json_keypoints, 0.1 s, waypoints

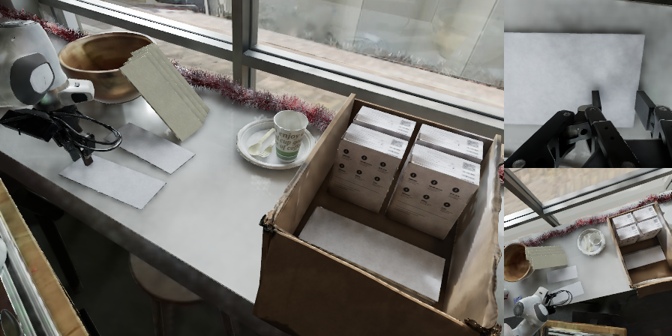R 281 236 14, 3 -4 -100, -37 93 -5, 39. Camera 134 -542 603, 52 53 -68, 73 -69 2
{"arm": {"points": [277.5, 241.0, 133.8, 292.2, 208.5, 15.4, 270.0, 263.6, 12.4]}}

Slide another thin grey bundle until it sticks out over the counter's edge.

{"arm": {"points": [283.6, 205.2, 131.8, 296.8, 171.5, 13.6, 274.8, 226.9, 10.4]}}
